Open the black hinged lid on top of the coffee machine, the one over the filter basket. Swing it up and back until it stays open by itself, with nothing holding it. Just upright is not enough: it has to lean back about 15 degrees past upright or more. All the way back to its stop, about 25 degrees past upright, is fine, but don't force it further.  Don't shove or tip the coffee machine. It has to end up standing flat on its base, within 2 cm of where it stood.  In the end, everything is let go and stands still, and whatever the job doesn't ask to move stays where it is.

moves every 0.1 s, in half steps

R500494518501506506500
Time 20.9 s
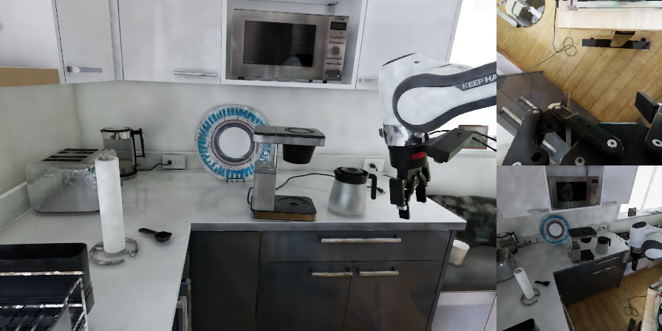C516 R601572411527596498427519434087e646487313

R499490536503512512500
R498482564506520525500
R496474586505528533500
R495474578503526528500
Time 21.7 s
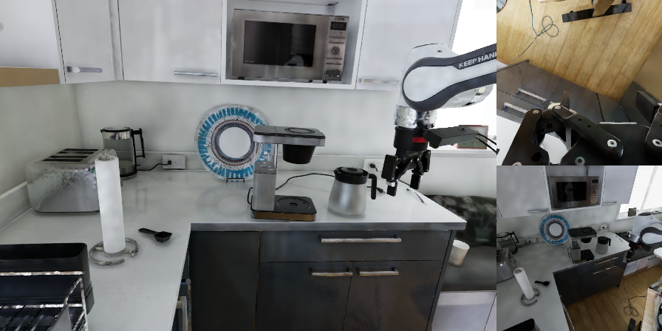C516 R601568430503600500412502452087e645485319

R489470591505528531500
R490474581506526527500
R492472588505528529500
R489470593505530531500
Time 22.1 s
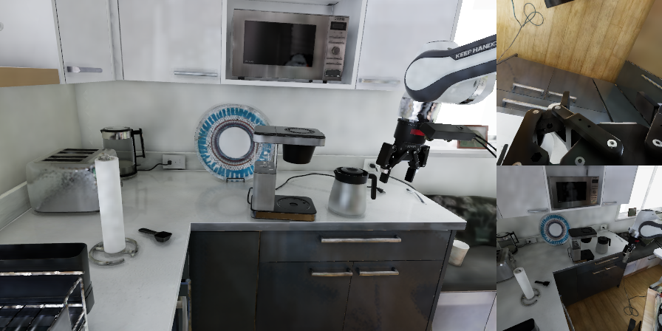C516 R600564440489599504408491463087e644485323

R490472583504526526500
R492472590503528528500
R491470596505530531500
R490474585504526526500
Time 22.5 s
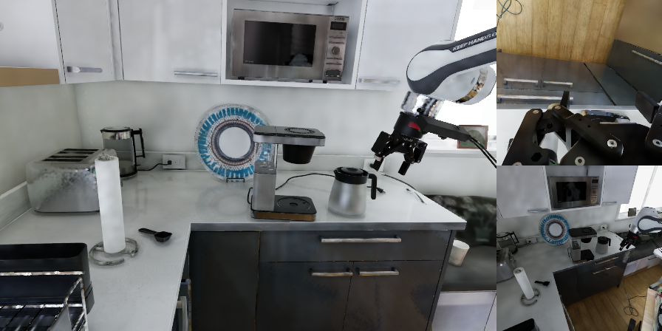C516 R599561452475596509406478475087e642484329

R492472590505528529500
R491470596505528531500
R492474586506524527500
R491472592505526529500
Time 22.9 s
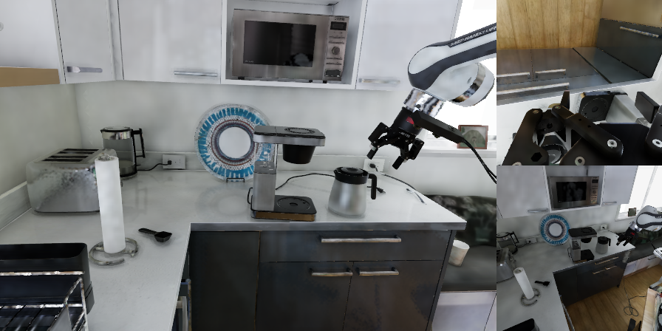C516 R598558463463592515407465486087e641484334

R489472597505528531500
R490474585506524527500
R489474591506524527500
R487472597507526529500
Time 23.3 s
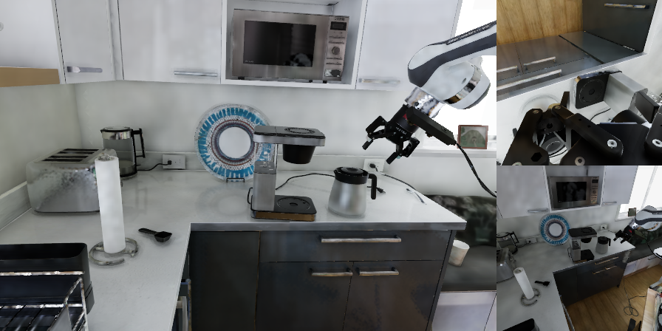C516 R597555474453585523412452498087e639484340

R488472587506522527500
R487472593508522527500
R485472599509524529500
R486474589508520525500
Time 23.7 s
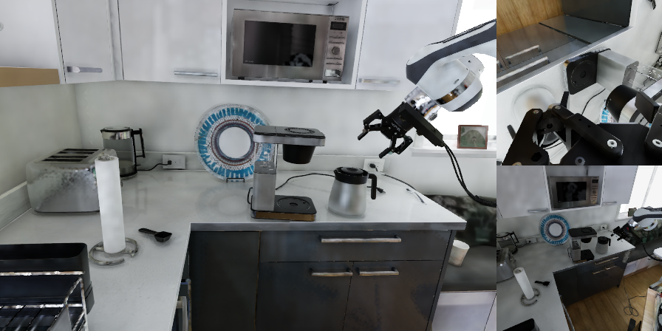C516 R595552484445578531420441507087e637484345

R485476593510522527500
R483472599509524529500
R486474589510522525500
R483476593510522525500
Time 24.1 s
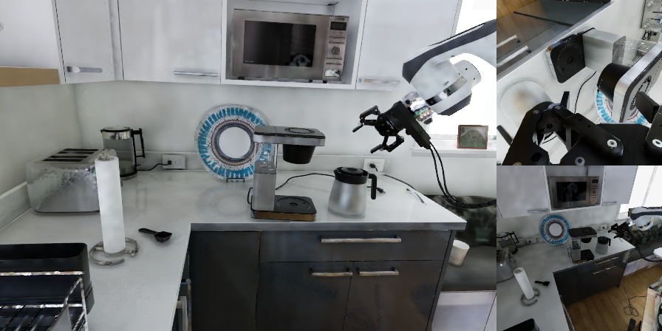C516 R593548496439567541432428515087e633486352

R481474601510524527500
R484476589510522525500
R481476595510524525500
R479476600510526527500
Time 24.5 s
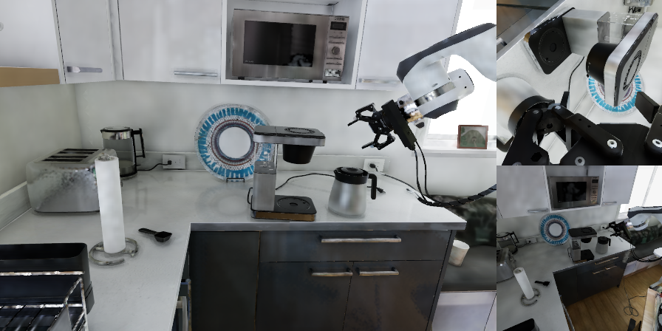C516 R590545507435557551445419521087e630487358

R480476588510522523500
R473478592510524525500
R469478592510524525500
R470478586510524523500
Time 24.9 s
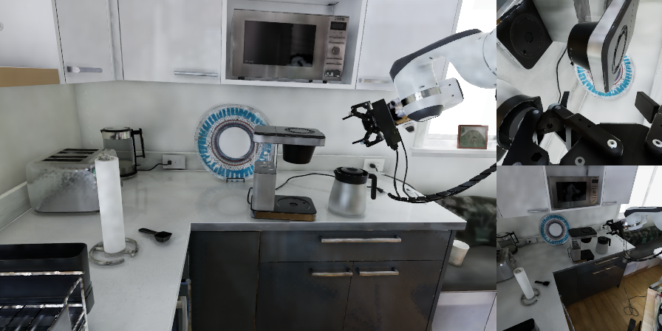C516 R587543518435546560460412524087e626490364

R470482580510520521500
R473484570508518517500
R478486562509516515500
R481486554507514513500
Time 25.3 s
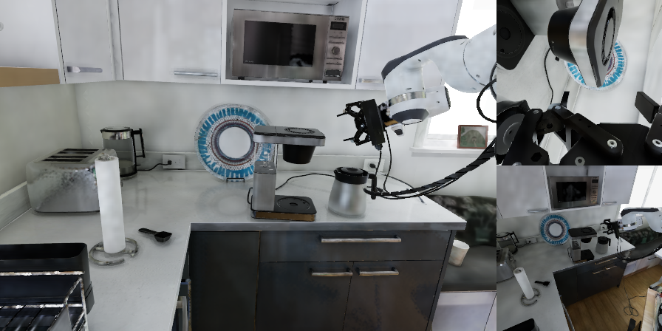C516 R584542525436539566470408526087e623492369

R484486547507512511500
R488488539507510507500
R489488533508508505500
R489488531506508505500
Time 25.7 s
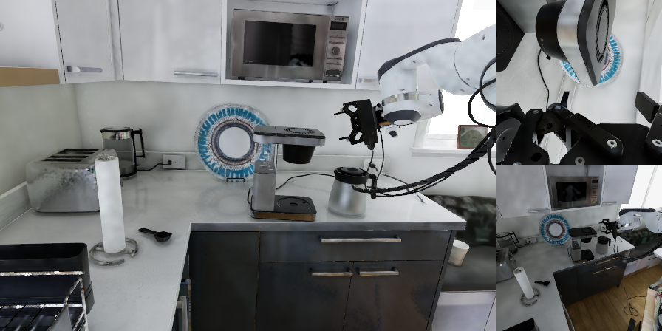C516 R581541529438535570476406526087e621494372

R487488531505508507500
R487490531505508507500
R489492527506508505500
R494494524506506503500
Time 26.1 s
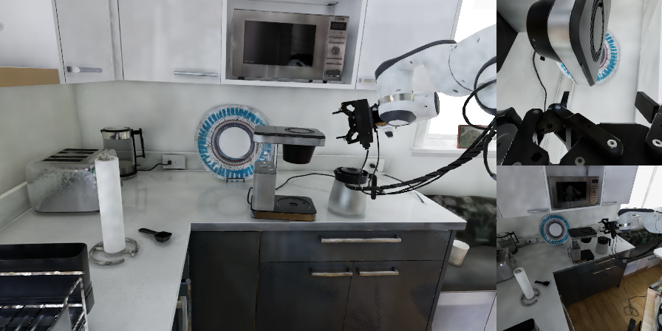C516 R580541532438533572480406526087e620495373

R496494518506504501500
R497492516
R499492514
R499492514
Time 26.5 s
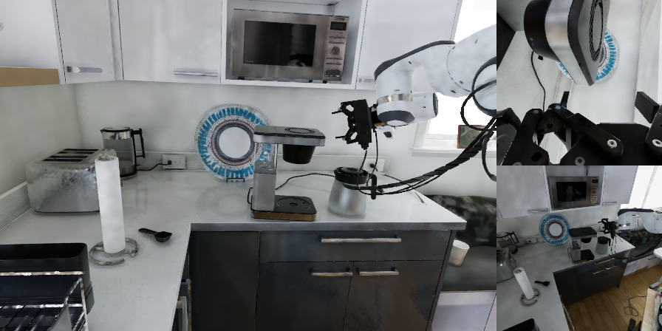C516 R580540532439532572480405525087e619496374

R499494512
R499496508
R500498504
hold
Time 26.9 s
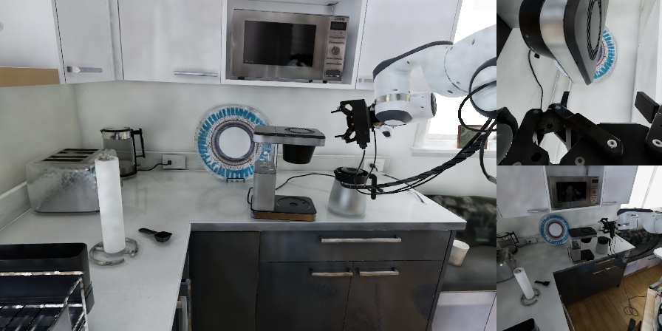C516 R579540534440531573480405524087e619496374

hold
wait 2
R485504507
R473508514
R470508515
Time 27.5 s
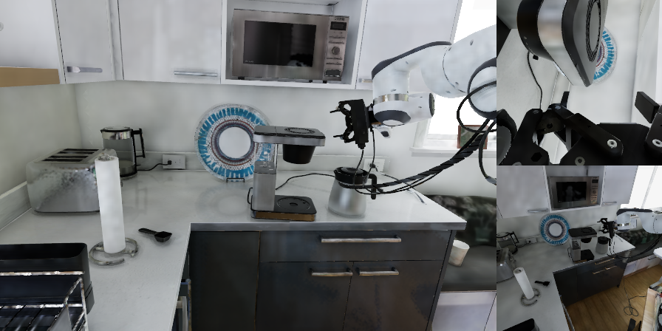C516 R578540534439531573480405524087e618497375

R468510519
R472508519
R474506518
R476504516
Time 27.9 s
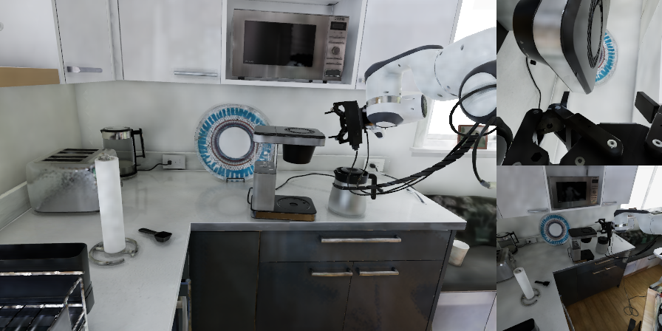C516 R574541536439531573480405523087e617499377

R481502512
R481500512
R479500510
R477500510
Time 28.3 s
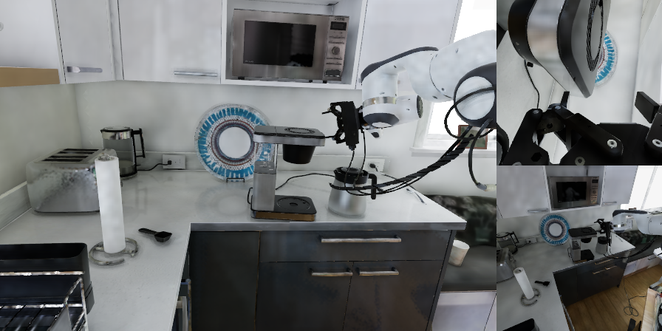C516 R571542538439530573479405522087e616500379

R481500508
R487500507
R492500503496502502500
R494500501494502501500
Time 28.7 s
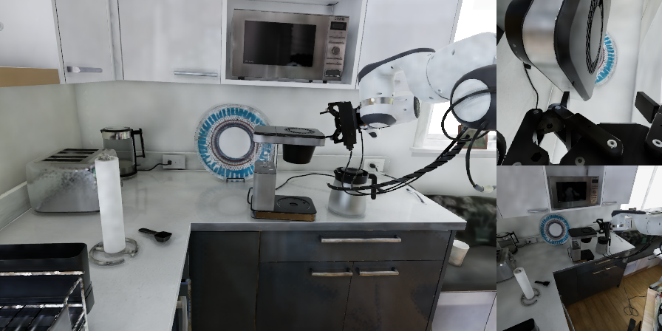C516 R570542539439530573479405522087e615501380

R494500501494502503500
R496500500
hold
hold
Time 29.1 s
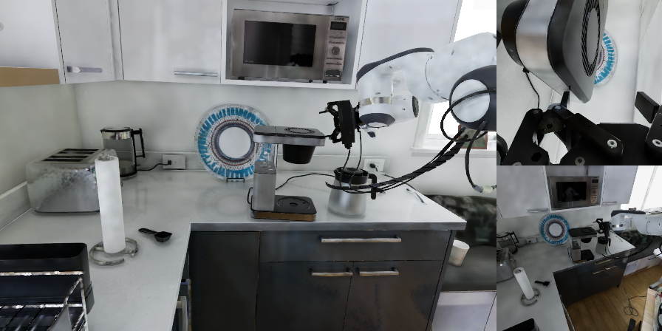C516 R569541539439531573481405524087e615501380

hold
hold
hold
hold
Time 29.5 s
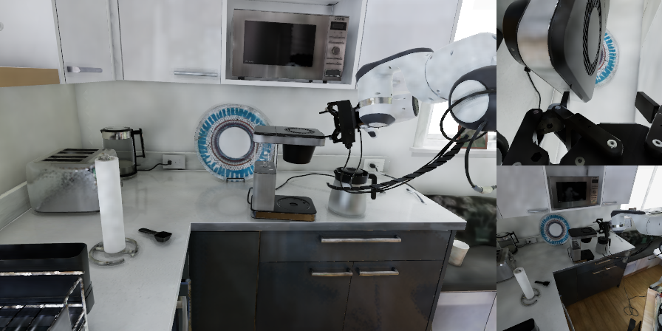C516 R570542539440532573480405525087e614501380

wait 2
R496498500
R494498501502500498500
R494494501
R496492504
R498486504
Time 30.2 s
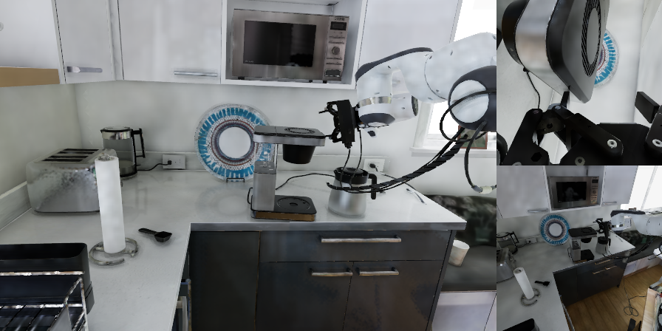C516 R569541539440532573480405524087e614501380

R498482502
R496478502
R494476501
R490470499
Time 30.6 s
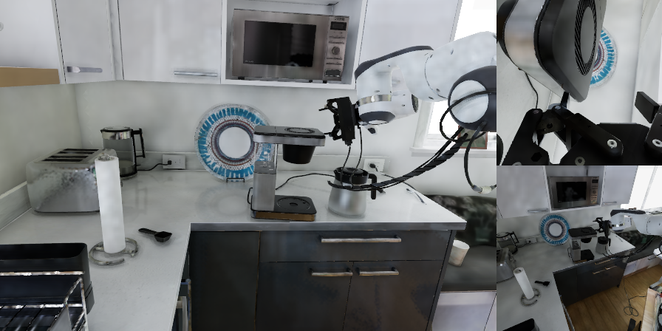C516 R569539539440532573479405524087e614501380

R486464499
R476450498
R470436497
R465418491502498504500
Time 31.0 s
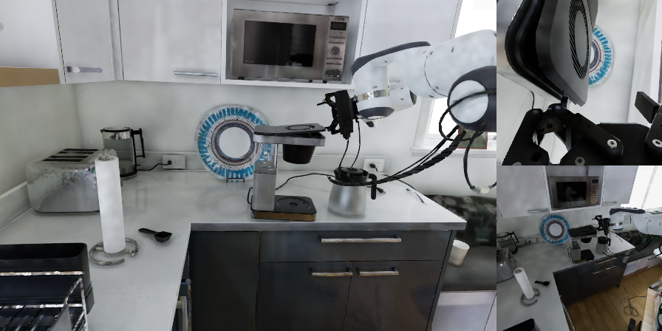C516 R566533540440532573479405524087e613501379

R461404486503498506500
R452390481505498507500
R444384477507498507500
R428384473507498509500
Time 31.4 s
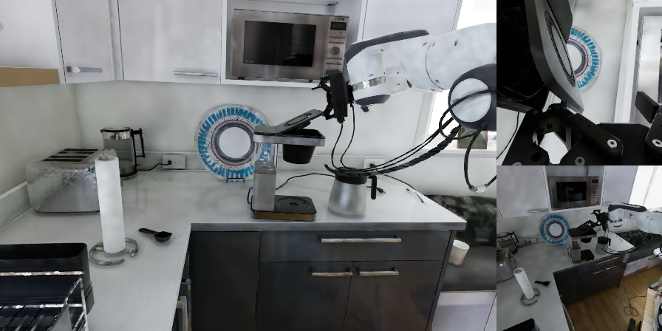C516 R559518538438529573480404521087e612500378

R416388472507498509500
R412408474505498509500
R414426478505498507500
R423444485505498507500
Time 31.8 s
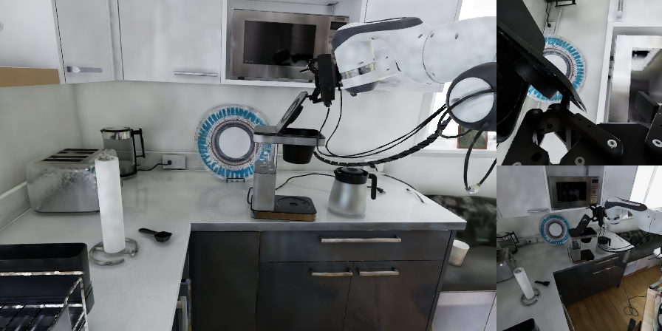C516 R547505534436525573483403518087e610500376

R423458491505498507500
R418468494505498507500
R422476497504500504500
R418482498504500504500
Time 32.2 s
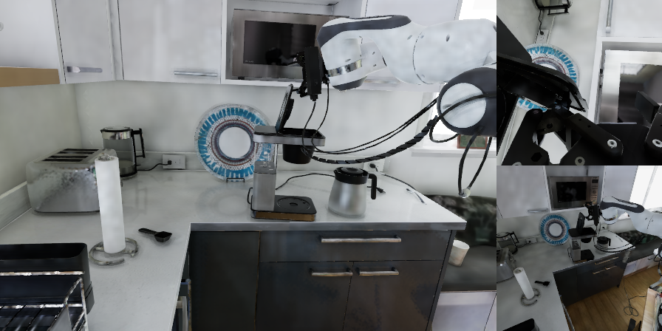C516 R533499531435522573485402516087e605502377

R420488499506500505500
R436492502506500505500
R445498503504500504500
R455500504
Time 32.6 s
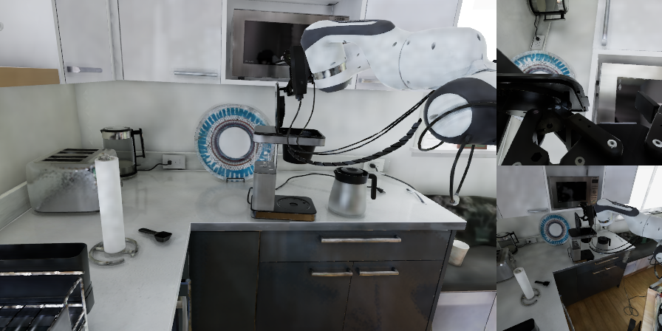C516 R522498530434520573486402514087e601506378

R463500505504500504500
R468500503504500504500
R478500504
R484500504
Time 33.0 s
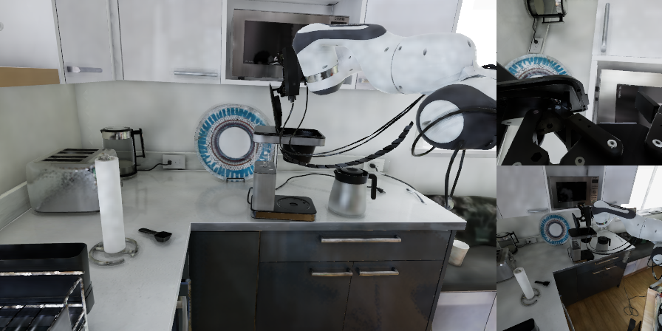C516 R517499530434519573486402513087e598508379

R486498505
R486500505
R484500502502500504500
R484502502
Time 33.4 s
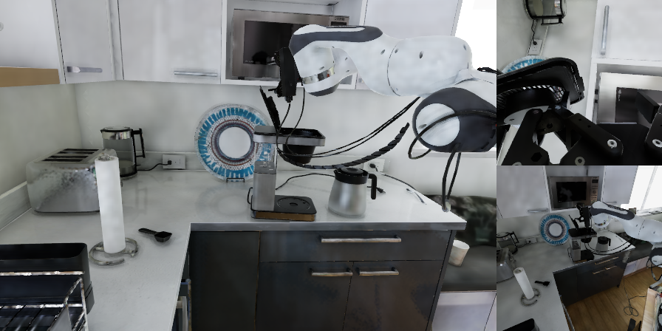C516 R515499529433518572487402512087e597509380

R488502503
R494500503
R499498506
R501498506
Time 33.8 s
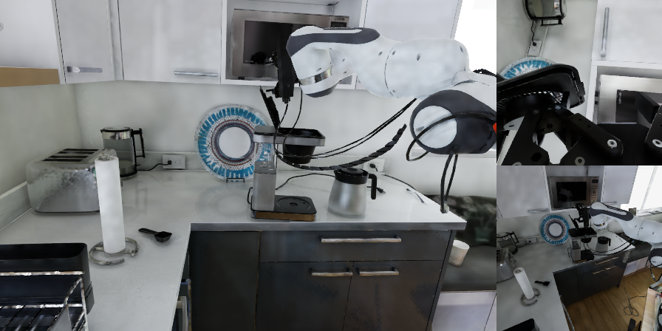C516 R513500529433518572487402512087e596510380

R504498504
R504498504
R504500504
R504500504
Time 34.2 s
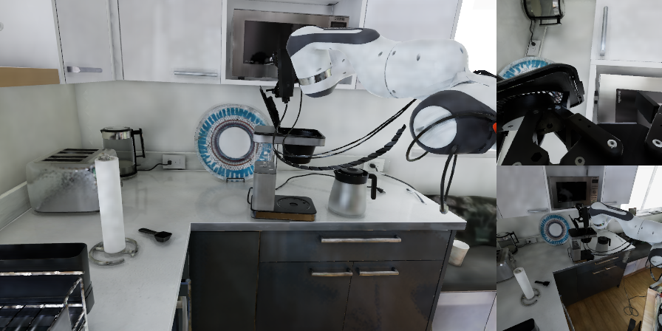C516 R513499530433517573488401512087e596510381

hold
hold
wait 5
R509492485
R521482472498500498500
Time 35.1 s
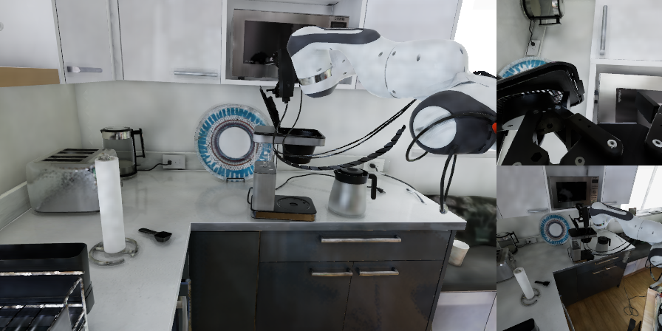C516 R514499530433516573489401512087e597510381

R532474455496500496500
R539470443493500493500
R544476436491500491500
R542488440489500491500
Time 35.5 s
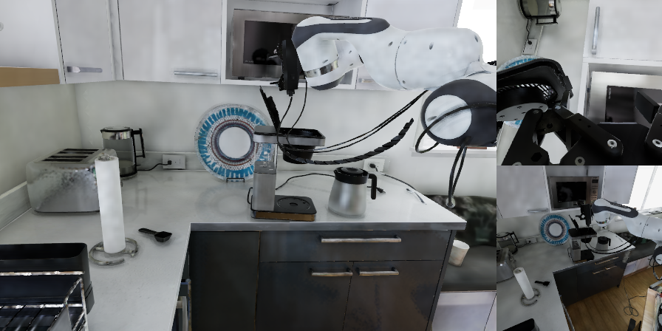C516 R517492526434516573488401511087e599506377

R539500443487500491500
R537510451487500493500
R532516457487498493500
R530516461487498493500
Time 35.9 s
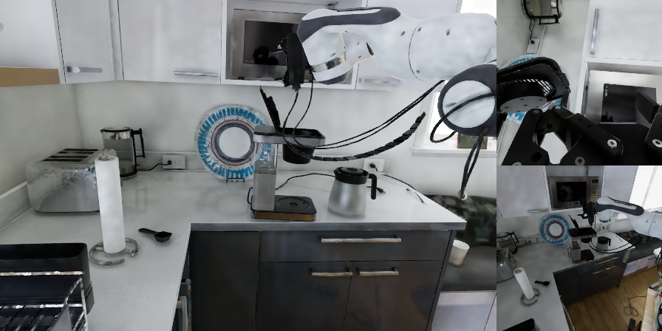C516 R520490522434518573486402512087e602501373

R528514462489498493500
R526514462488498495500
R526512462488498495500
R523514468488498495500
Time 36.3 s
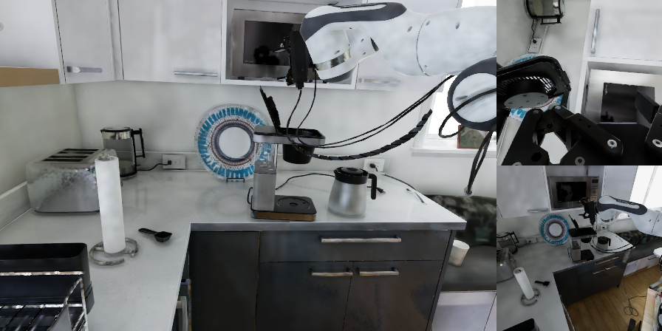C516 R522489520435520573485402513087e604499370

R521516472488498495500
R516520475488498497500
R514522477488498497500
R514520479488498497500
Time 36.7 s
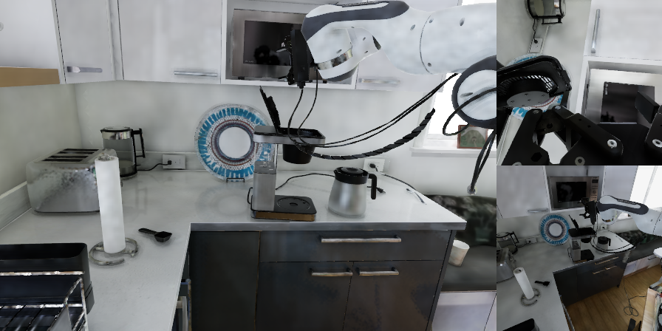C516 R522489519435520573485402514087e605498369

R514518479490498497500
R512516481492498497500
R509518485492498497500
R505518492
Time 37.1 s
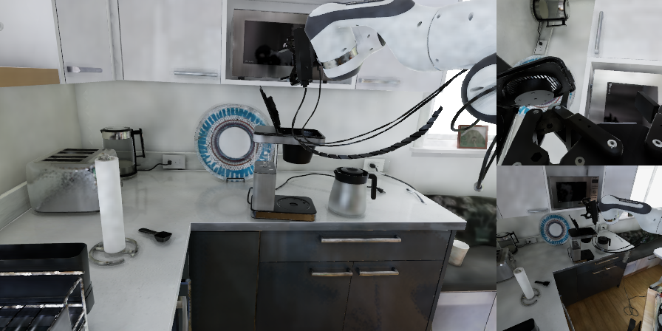C516 R524490516435524572484403517087e606496367

R502512498
R498506502
R498502504
R496498504
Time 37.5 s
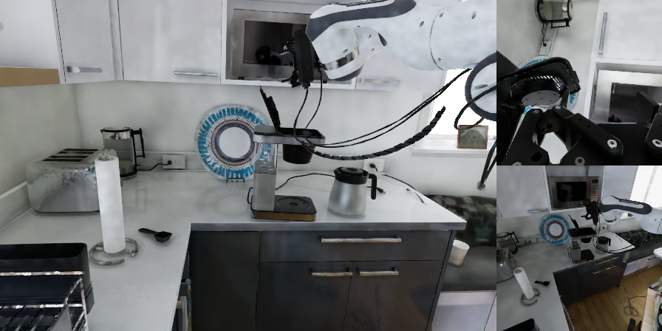C516 R524492516435525571483403519087e607496366

R498496504
R498496504
R497496506
R497496506
R497496506
R497496506
R497496506
R497496506
R497496506
R499498506
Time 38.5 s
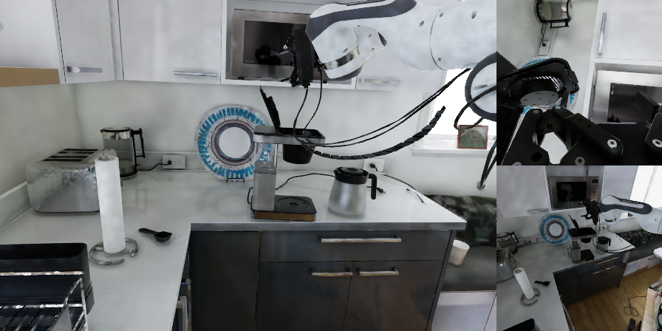C516 R524491516434525571483403518087e607496366

R499500506
R500502504
R502502504
R504500504
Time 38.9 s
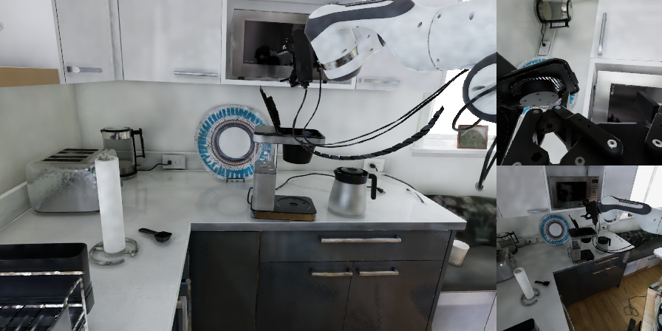C516 R524491516434525571483403518087e606496367

R504498502
hold
hold
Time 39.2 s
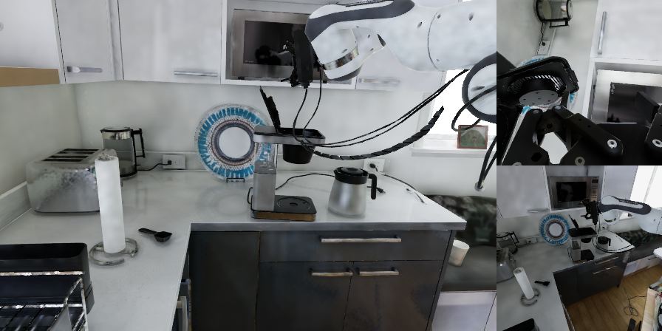C516 R524491517435525572483403518087e606496367

done
